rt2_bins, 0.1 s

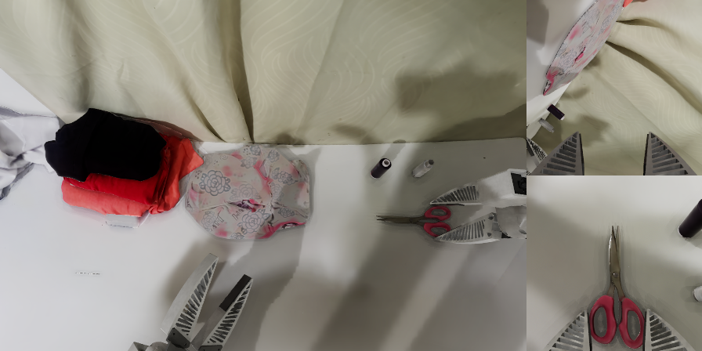R 517 -320 23, 3 32 -95, 100 -8 0, 58. L 417 77 130, 87 -49 2, 31 58 75, 69. Camera 383 36 629, 35 -3 -94, -2 -100 2

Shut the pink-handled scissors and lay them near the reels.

0 128 128 128 128 128 128 143 128 128 128 128 128 128 106
